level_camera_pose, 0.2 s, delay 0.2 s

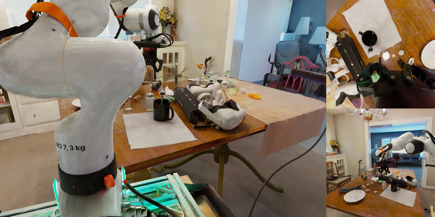R -73 224 1053, -5 98 -17, -97 0 26, 63. Camera 416, 0 35 94, 100 -1 0
R482556513495598483403500526063

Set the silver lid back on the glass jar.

R482557514498598482403502526063
